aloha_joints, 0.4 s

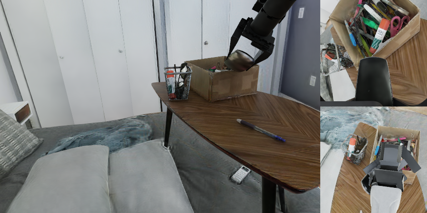R joints 1 112 100 -42 -6 46, 486 59 159, 59 12 -80, -52 -70 -49, 62. Camera -58 474 304, 88 -26 -39, -31 -95 -6
[0.019, 1.948, 1.751, -0.737, -0.107, 0.807, 0.84]

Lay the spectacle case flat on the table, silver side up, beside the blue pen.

[0.061, 1.983, 1.795, -0.889, -0.287, 1.092, 0.69]
